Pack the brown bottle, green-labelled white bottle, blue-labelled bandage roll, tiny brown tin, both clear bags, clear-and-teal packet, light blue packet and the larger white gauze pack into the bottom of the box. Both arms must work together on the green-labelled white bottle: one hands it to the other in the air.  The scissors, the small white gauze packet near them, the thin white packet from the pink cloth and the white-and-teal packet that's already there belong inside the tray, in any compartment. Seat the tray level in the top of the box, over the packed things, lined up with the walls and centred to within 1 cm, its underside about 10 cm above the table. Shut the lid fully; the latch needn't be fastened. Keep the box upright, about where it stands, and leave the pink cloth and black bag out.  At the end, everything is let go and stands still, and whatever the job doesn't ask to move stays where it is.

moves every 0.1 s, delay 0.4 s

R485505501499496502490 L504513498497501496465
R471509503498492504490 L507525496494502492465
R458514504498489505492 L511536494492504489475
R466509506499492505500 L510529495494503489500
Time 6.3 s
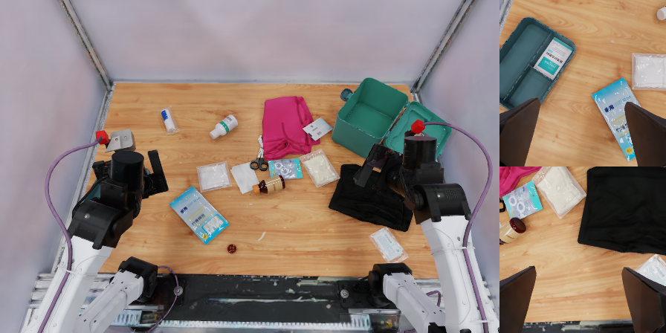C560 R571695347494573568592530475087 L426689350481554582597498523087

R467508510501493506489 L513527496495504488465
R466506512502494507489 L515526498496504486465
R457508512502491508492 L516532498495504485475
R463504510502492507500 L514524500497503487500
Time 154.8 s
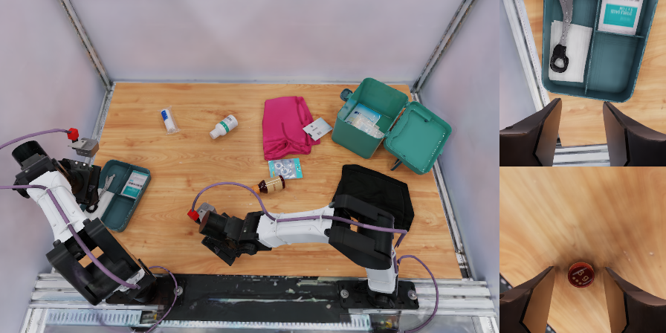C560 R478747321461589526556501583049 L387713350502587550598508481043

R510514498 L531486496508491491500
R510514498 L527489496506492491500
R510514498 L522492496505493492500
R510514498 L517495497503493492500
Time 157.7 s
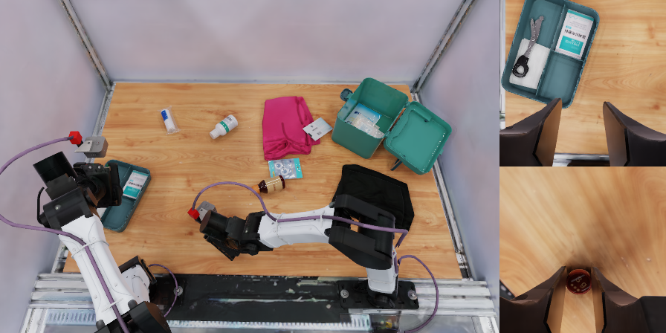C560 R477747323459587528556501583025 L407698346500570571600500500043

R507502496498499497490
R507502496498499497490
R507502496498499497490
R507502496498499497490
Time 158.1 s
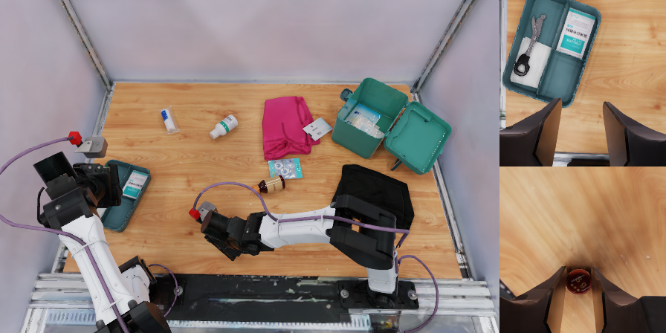C560 R478747322459587528556501583025 L407698346499571571600500501043

R506501496498499497490
R505501497498499498490
R504501498
R504501498
R503501498
R503501498
R503501498
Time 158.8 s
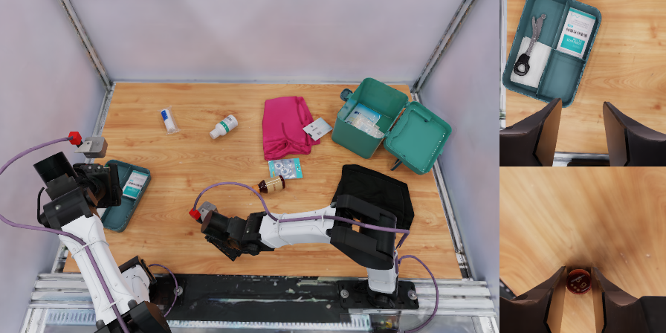C560 R478747322459587527556501583025 L407698346499571571600500501043

R503501498
R506481500499502498490
R509461502499504498490
R516448511500508499490
R512436522502512504490
R509438533504515509490
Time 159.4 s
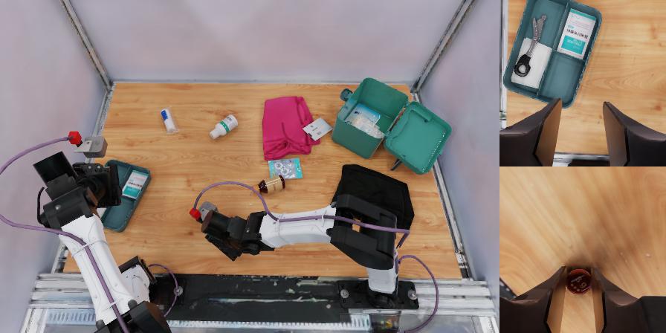C560 R479747322460588527556501583025 L407698346499570571600500501043

R512448538505516510490
R513460538506516509490
R516468539506515507490
R519473538506515506490
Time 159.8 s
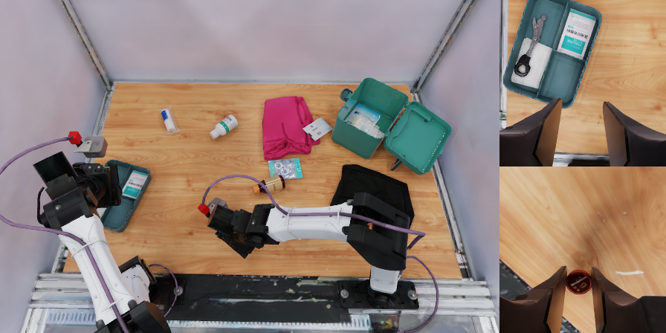C560 R489740323470592524561499579025 L407698346499570571600500501043

R523476539506516506490
R514480531506512506490
R514479531507512506490
R514478533507512506490
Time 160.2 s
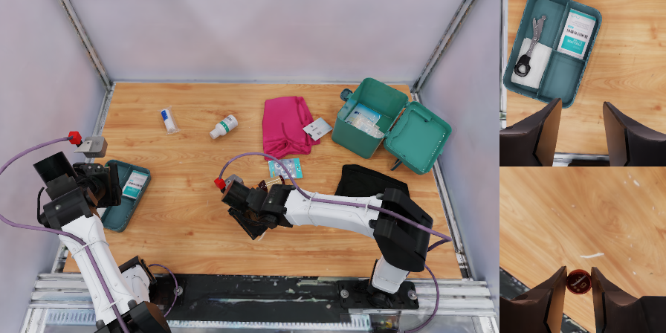C560 R497731332472591529572500569025 L407698346499570571600500501043

R520477538507514506490
R514478534507511506490
R515478534507511505490
R515478533507511505490
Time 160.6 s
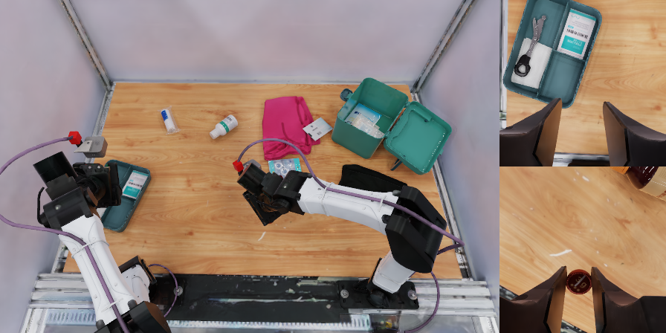C560 R505729339476591533580500560025 L407698346499570571600500501043

R520477538507513505490
R514477534508510505490
R514474535509510506490
R513473536509510506490
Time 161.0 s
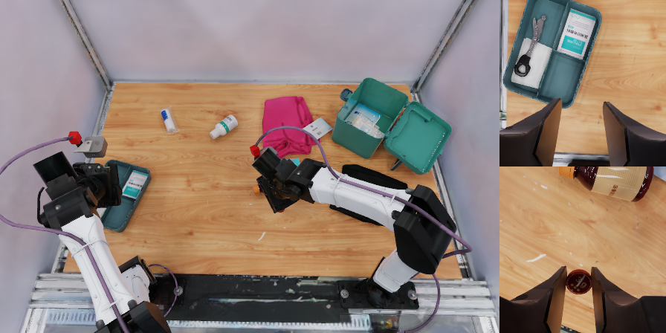C560 R515727347480591535587500549025 L407698346499570571600500501043

R518471542510511506490
R512471538510509506490
R511468540511509506490
R510465542512508506490
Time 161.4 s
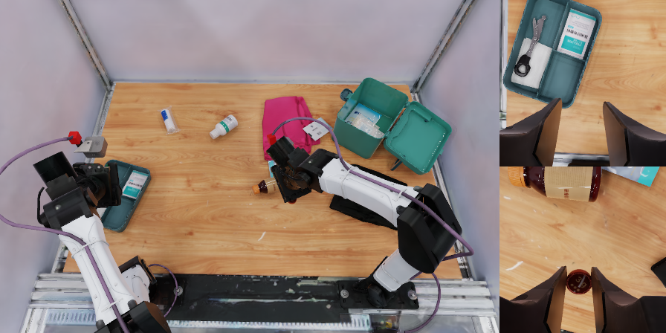C560 R523726354486592537593499538025 L407698346499570571600500501043

R516464548512510506490
R512467543512508505490
R513470542511508504490
R513472542510508504490
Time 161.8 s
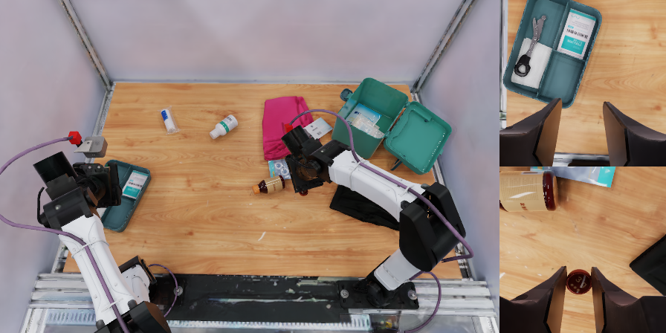C560 R531725359490592538596499527025 L407698346499570571600500501043

R519471547510510503490
R515475543510508503490
R516477542509508502490
R516478542509508502490
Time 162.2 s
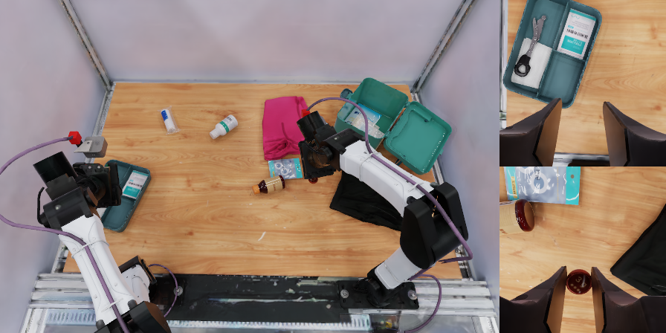C560 R539721367494591542599500515025 L407698346499570571600500501043

R521474549510510502490
R517476544510508502490
R518476543510508502490
R518476543510508502490
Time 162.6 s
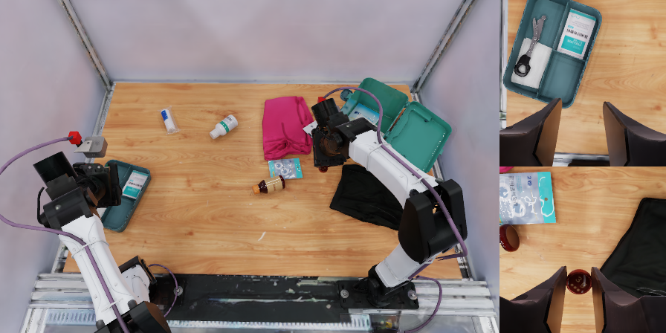C560 R547718374498590543600500504025 L407698346499570571600500501043

R523474548510510502490
R518477543510509501490
R520477542510509501490
R521477542510510501490
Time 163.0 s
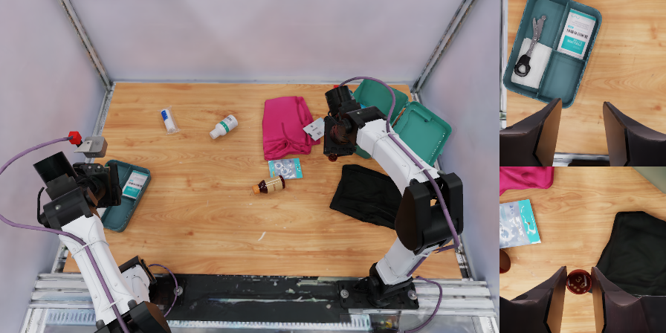C560 R555716382502590544600501493025 L407698346499570571600500501043

R527474548510512501490
R522476543510511501490
R525477542510512501490
R524477541509512500490
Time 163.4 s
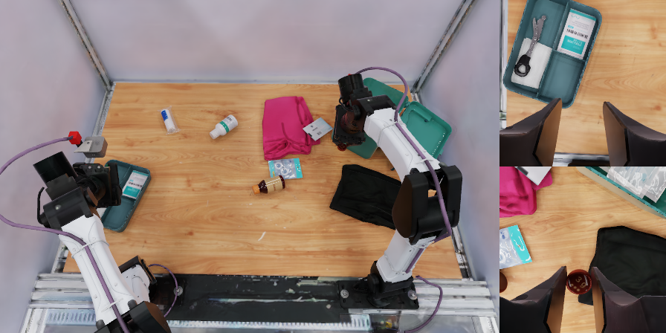C560 R563713390506589545599501484025 L407698346499570571600500501043

R529474547510514500490
R524477541510512499490
R528478538510513499490
R529478537509513499490
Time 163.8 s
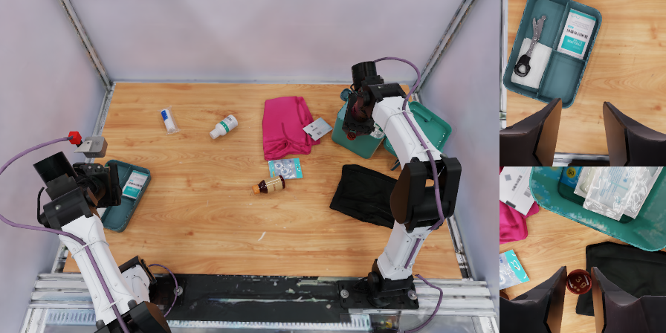C560 R571711397510589545596502474025 L407698346499570571600500501043

R534474546510515499490
R527477539510512498490
R526487533507512498490
R523494527504511498490
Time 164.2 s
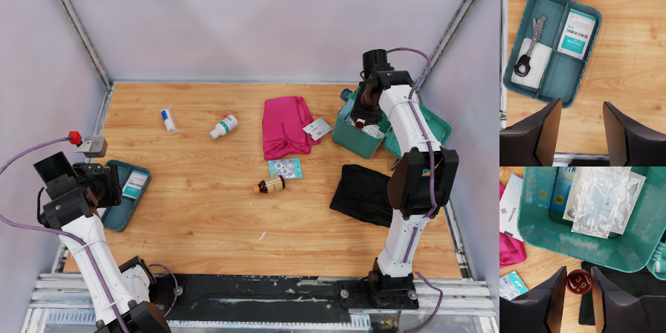C560 R578709405514588545593504464025 L407698346499570571600500501043

R517500527504509498490
R512509523503506497490
R509517513501505497490
R506516514503503497490
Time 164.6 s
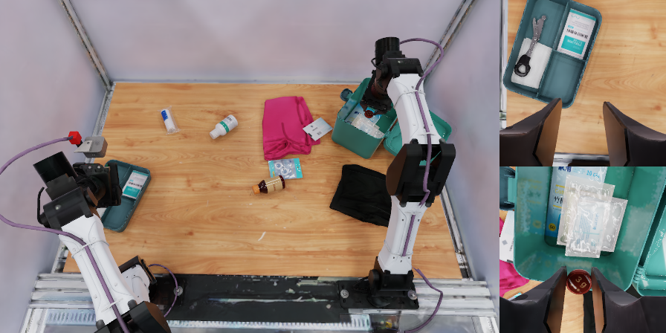C560 R586707413518588545589505454025 L407698346499570571600500501043

R505524515504503497490
R505531518505503497490
R505529523507503497490
R506521527510502497490
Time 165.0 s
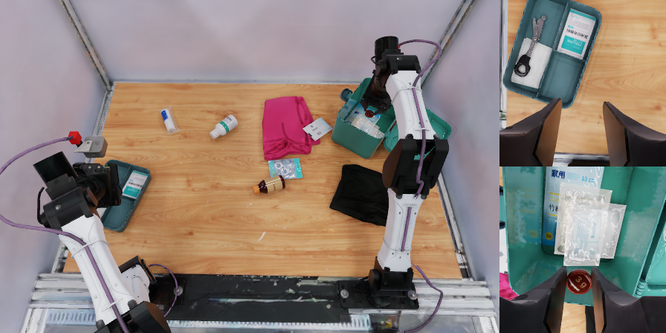C560 R588711415520590540587503450025 L407698346499570571600500501043

R506514530512502497490
R505513528512502497490
R505510527511502497490
R505506526511502497490
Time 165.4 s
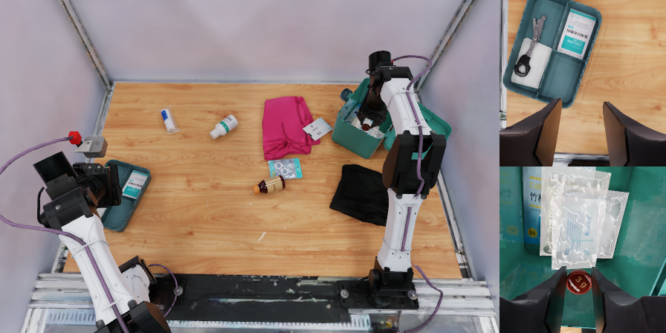C560 R588724412520593532587499450025 L407698346499570571600500501043

R505503527511502497490
R505502525510502497490
R505502524510502497490
R505503523509502497490
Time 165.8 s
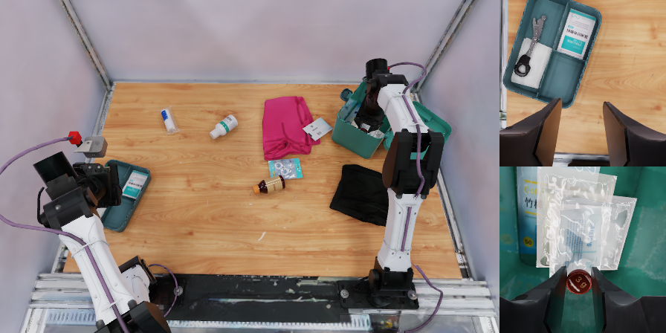C560 R588730413520592533587500450025 L407698346499570571600500501043

R505505522509502497490
R505503522509502497490
R505501522509502497490
R505497522509502497490
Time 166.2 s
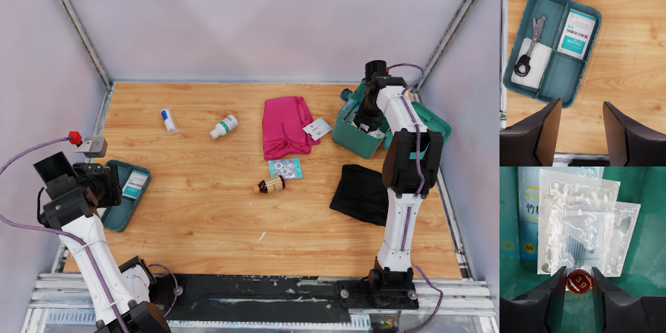C560 R588732414520592534587500450025 L407698346499570571600500501043

R505496522509502497490
R505496521509502497490
R505496521509502497514
R505496521508502497514
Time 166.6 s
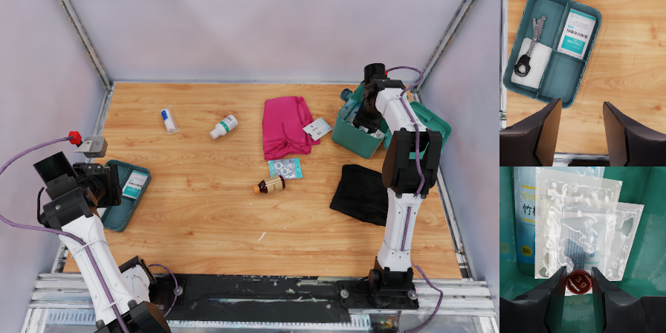C560 R588734414520592534587500450025 L407698346499570571600500501043

R505495521508502497513
R505494521509502497500
R505494521509502497500
R505493521509502497500
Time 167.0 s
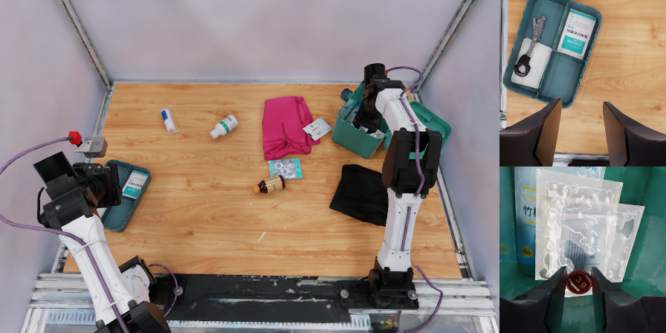C560 R588735414520592535587500450030 L407698346499570571600500501043

R505493521509502497500
R505493521509502497500
R505493521509502497500
R505493521509502497500
R505494520508502497500
R504494517507502498500
R502495513505501498500
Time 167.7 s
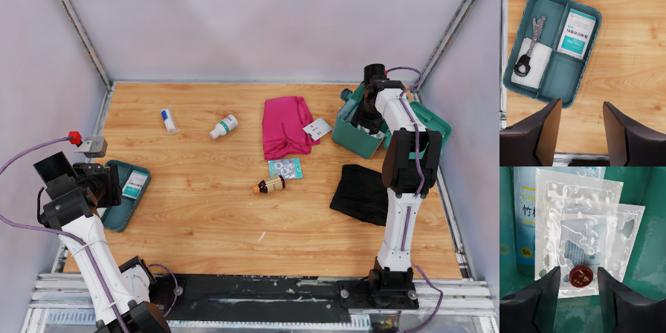C560 R588735414520592535587500450037 L407698346499570571600500501043

R501493511504501499500
R501492510504501499500
R500492510504500499500
R500492510504500499500
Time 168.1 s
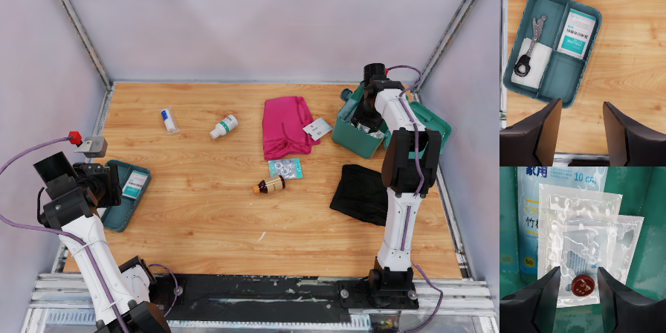C560 R589735417522590537586500449037 L407698346499570571600500501043

R500492510504500499500
R500492510504500500500
R500491510504500500500
R500492510504500500500
R499492510504500500500
R499492510504500500500
R500492510504500500500
R500492510504500500500
R500492510504500500500
R499491510504500500500
R499491510504500500500
R499492508504500500500
R499494507503500500500
R500494506503500500500
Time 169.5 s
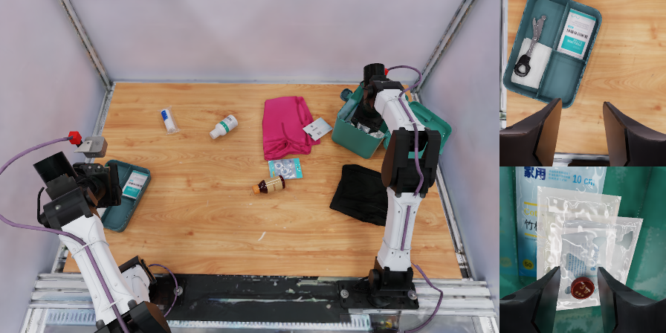C560 R589735417523590538586500448037 L407698346499570571600500501043

R499495506
R499495506
R499495506
R499480505505500500500 L510504511499503500506
R499465505507500499500 L519508522499506500506
R500451504509500499500 L525511533499508501500
R500451504509500499500 L513511527499503502500
R499442501509500499500 L508510529500500503505
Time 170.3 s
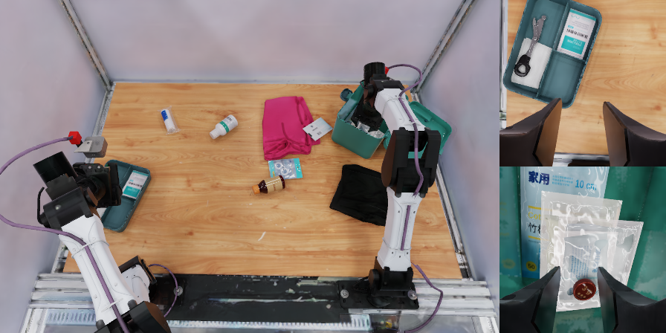C560 R589735418523589539586501448037 L407698346499570571600500501043

R499435498510499499500 L508508532501499504505
R499430497510499499500 L514509538501502504500
R499440495509499499500 L511506531502501503500
R498443493508498499500 L509506532502500503506
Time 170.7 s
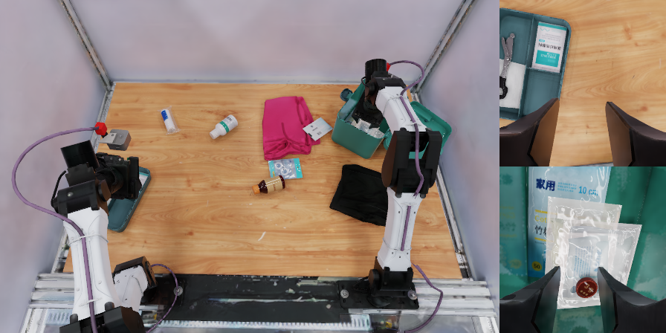C560 R589731420523588542586502448037 L417701353511572568599498486049

R497449489507497499500 L510505535503500504506
R496449487506495499500 L517504540504503504505
R496455489506495499500 L513502534504502503500
R494455488506493499540 L510498536505501503506
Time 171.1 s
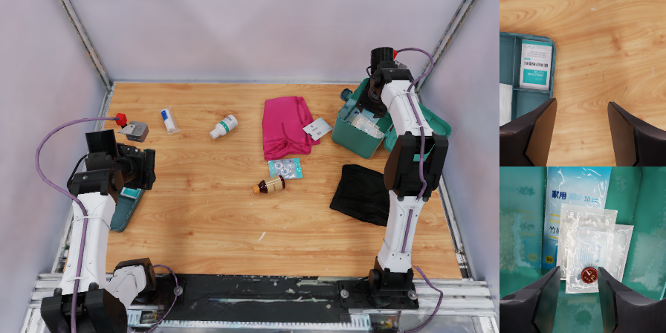C560 R589718421523585548586506449037 L424705361515574565598499479053

R492457486506491499540 L512493540507502503506
R490458483505489499537 L518494547506504504500
R490465484504490499510 L515492540506503503500
R488473480502488499507 L514492540507503503505
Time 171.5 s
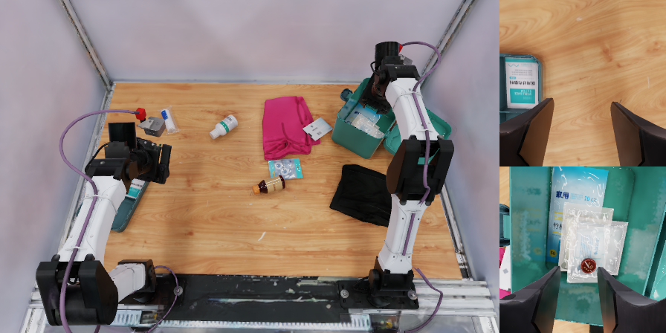C560 R589711419523583551586507449042 L431711368519576562596499471059

R486483477500486500500 L514491541507503503505
R485488474499484500500 L520493548507505503500
R486487480501486500500 L516493541507504503500
R484487480502485500500 L516495539506504503500
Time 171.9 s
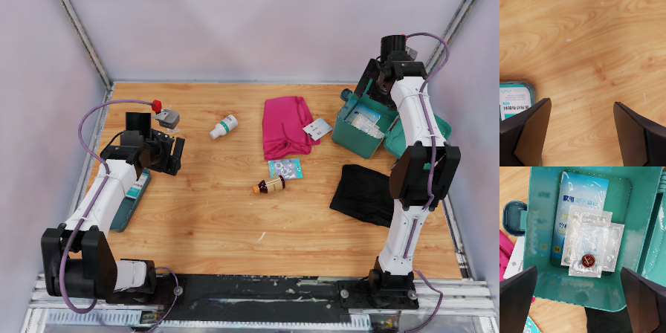C560 R589702418522579557588508454084 L438714377522577559594500465065

R482488480503483500500 L516494540507505503500
R480492476503480500500 L521494548507507503500
R481490482503483500500 L516494540507505503500
R479491483504481500500 L518496538506506503500
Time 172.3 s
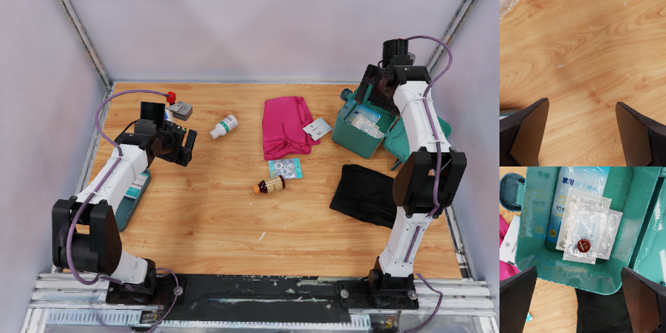C560 R587702411518581555592507461085 L444717385526578558591501459068

R478493483504480500500 L520495539506507503500
R476500476502477499500 L525495547506509503500
R479497481502481500500 L520496538505507502500
R479495482504480500500 L520498535504508502500
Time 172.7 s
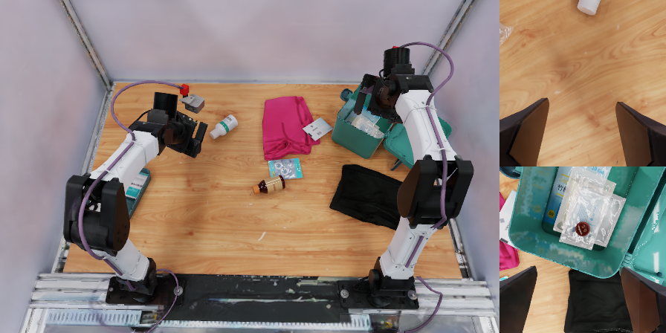C560 R585702405512582556596506472085 L451720395529578556588502453068

R478496481504480500500 L521498535504508502500
R477501475502477500500 L527498542504510502500
R479497481503481500500 L521499531503508502500
R479496482503480501500 L522504527501509502500
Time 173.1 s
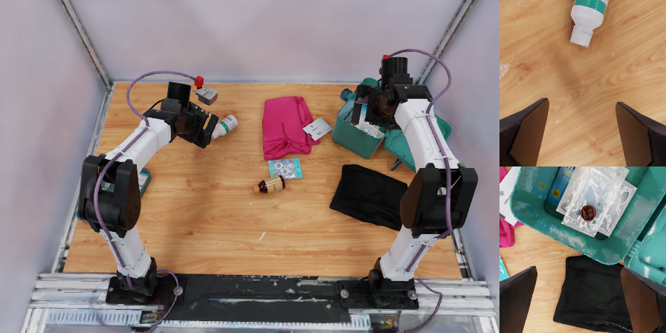C560 R581705399505584555599505484085 L457721404531578555584504446068

R478499480503479501500 L521504527500509502500
R476503475502477501500 L526503536501510502500
R478500479502481501500 L520503527501508502500
R478499481503480501500 L521506523499509503500
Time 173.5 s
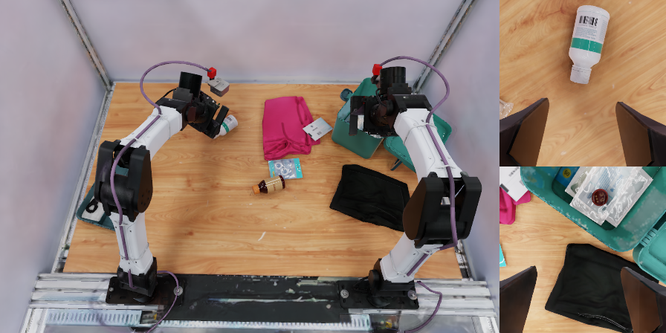C560 R578707393498584554600504497085 L465723414535576554580506440068

R478500481503479501500 L522506523498509503500
R476505476502477501500 L526505534500510502500
R479502481502481501500 L519506523499508502500
R475503482502477502500 L509507507498506502500
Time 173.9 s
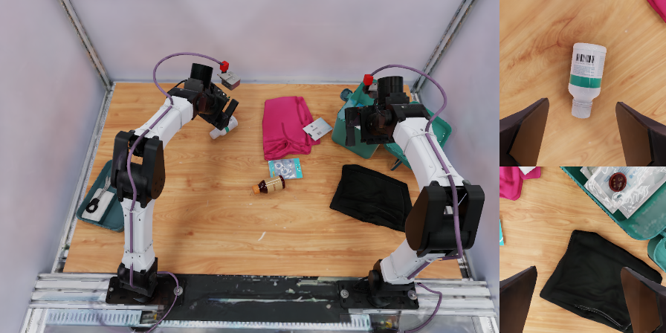C560 R574710387491585551599504511085 L472725423538577552575507434068

R471506481502474502500 L501504497497503502500
R466511478502469502500 L499496498
R462513479502467502500 L500494501
R460511486503466502500 L500494502
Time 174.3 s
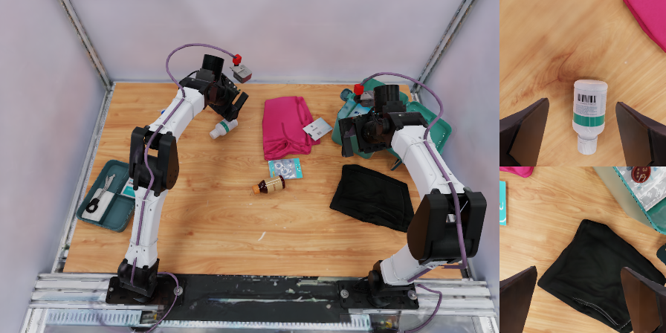C560 R571712381485586549597503526085 L479728432541577548569508428068

R460510492504466503500 L500493503
R459512498504465503500 L500493503
R459517502503465504500 L500493503
R458522505502465504500 L500493503
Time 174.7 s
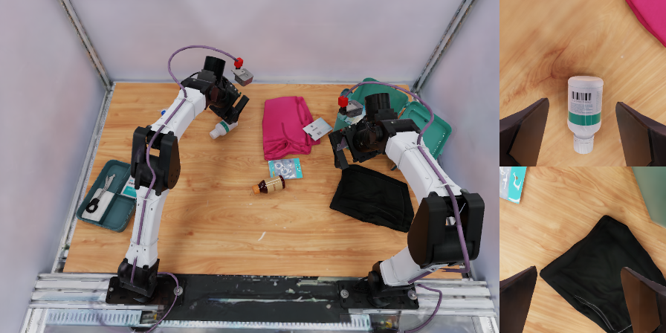C560 R564717376476587542589503545085 L479729431541578546568507427068

R457519508502465504500 L500493503
R455512511504466505500 L500493503
R454506515506465506500 L500493503
R454505514506465507500 L500493503
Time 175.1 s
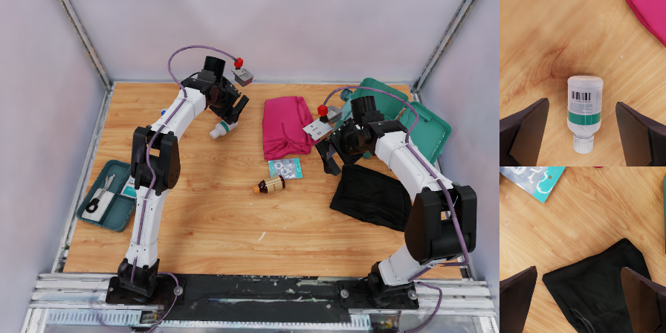C560 R555721376465587535574502568085 L479729431541579546568507427068

R455506512506465507500 L500493503
R465503506504473506500 L500493503
R467503502503475506500 L500495503
R470501500502477506500 L500498501
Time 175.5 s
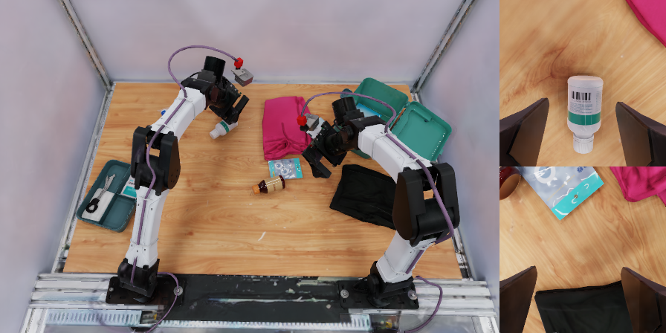C560 R546729380457587523552503585085 L479729431541579546568507427068

R469501500501477506500
R474501496499481506500 L500502500
R477501493498483505500 L500502500
R479499492498484505500
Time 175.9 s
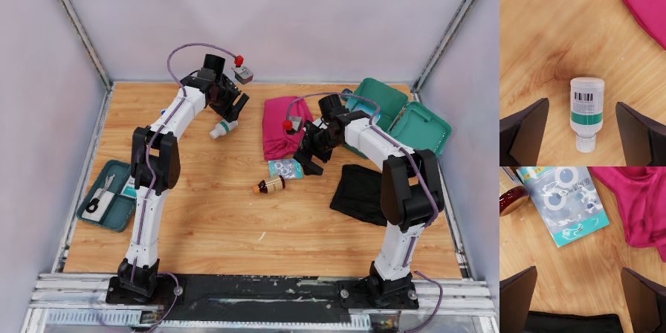C560 R538732385452586517532500595085 L479727432542578547568508427068

R479498493498485506500 L500503500
R478499492498485506500 L500503500
R479500490497486506500 L499503500
R480499490497487505500 L500503500
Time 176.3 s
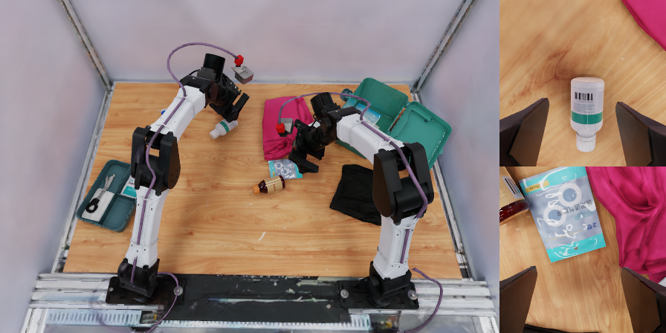C560 R534735387450586512520498598085 L479727432542578547568508427068

R479498491497487506500 L500503500
R482497490497489506500 L500503500
R484496489497491506500 L500503500
R487496488497492505500 L500503500
